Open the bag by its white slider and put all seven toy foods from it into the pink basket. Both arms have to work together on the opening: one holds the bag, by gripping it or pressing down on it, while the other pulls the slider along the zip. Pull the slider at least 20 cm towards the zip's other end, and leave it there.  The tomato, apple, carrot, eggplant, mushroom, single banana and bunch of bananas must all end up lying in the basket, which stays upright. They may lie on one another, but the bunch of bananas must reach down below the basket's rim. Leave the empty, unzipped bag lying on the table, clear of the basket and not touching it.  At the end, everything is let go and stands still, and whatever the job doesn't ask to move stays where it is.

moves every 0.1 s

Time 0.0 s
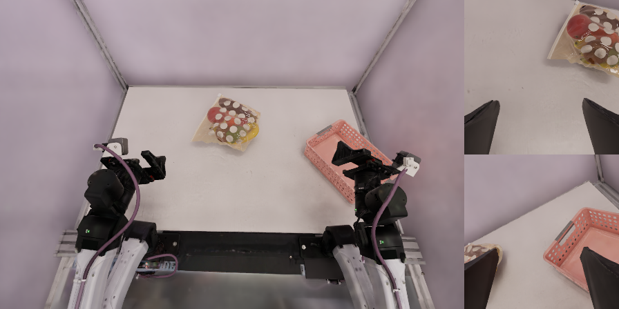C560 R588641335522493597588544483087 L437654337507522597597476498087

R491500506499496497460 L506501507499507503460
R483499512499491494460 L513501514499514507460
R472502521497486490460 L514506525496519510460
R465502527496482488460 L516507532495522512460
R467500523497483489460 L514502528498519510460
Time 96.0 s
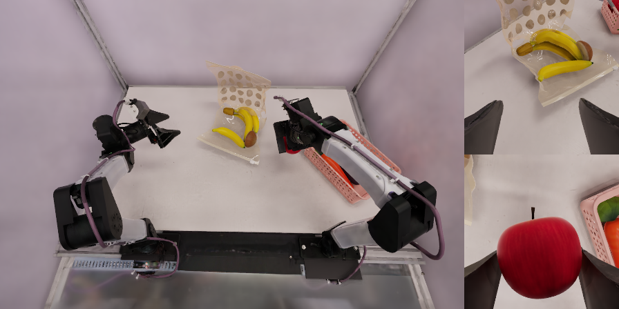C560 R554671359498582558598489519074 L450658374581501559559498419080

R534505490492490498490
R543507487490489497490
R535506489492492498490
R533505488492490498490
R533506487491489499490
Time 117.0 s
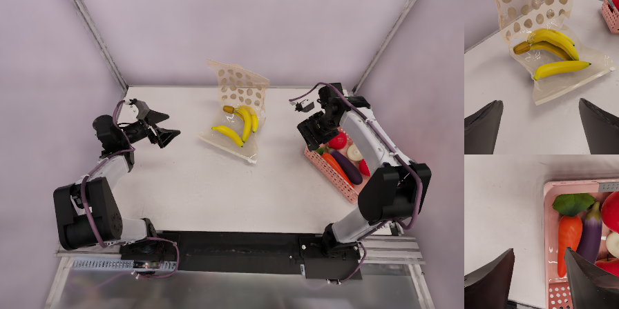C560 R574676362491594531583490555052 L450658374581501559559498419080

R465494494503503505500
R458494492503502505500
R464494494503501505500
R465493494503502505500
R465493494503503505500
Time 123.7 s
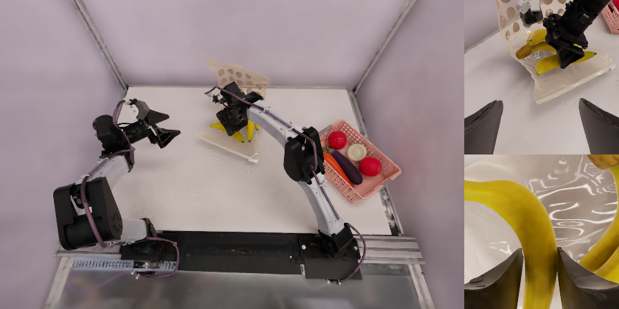C560 R500696390471589536578500563033 L450658374581501559559498419080

R527450447492509495490
R531440442494509496490
R526452455496508497490
R528462453494508495490
R528472453493507494490
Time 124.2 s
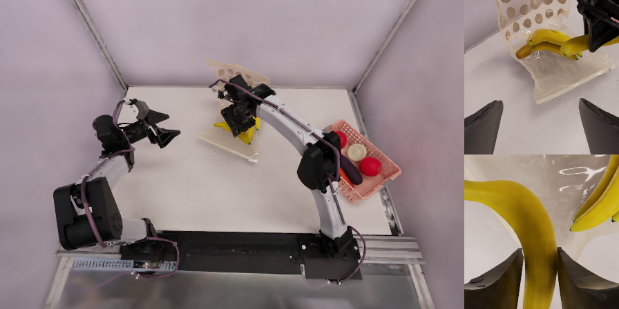C560 R506678376474590534581502558033 L450658374581501559559498419080

R531473446491507493490
R525475456494505495490
R518478470497504497490
R514488481498504497490
R512498485497504496490
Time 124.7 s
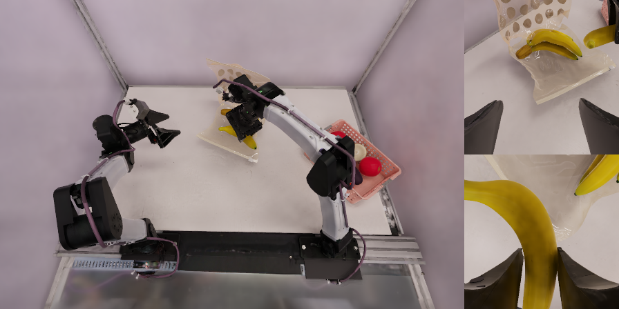C560 R510672367476592531583503556033 L450658374581501559559498419080

R511501486497503496490
R511500487498503496490
R509499489498502497490
R506494493
R502492497
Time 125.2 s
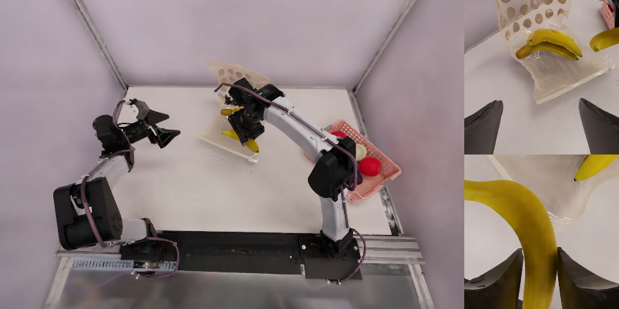C560 R513672364480594529584501554033 L450658374581501559559498419080

R501495499
hold
R499502501
R499503501
R499503501
R499503501
R499503501
R499503501
R499503501
R499503501
R499502501
R499503501
R499502501
R499502501
R499502501
R499502501
R513503500
R526502499499500499490
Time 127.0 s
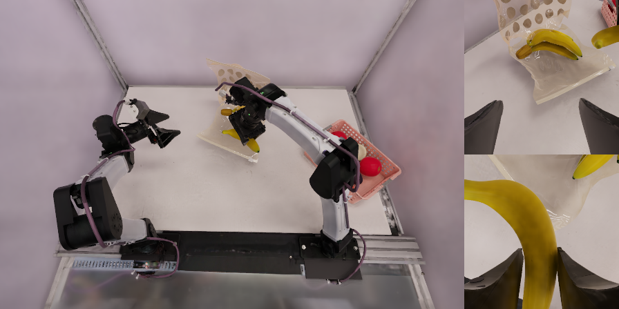C560 R514673363481594528584501554033 L450658374581501559559498419080

R540502497499500499490
R549492499500501500490
R551482500503501503490
R537480501504500504490
R535485498503500503490
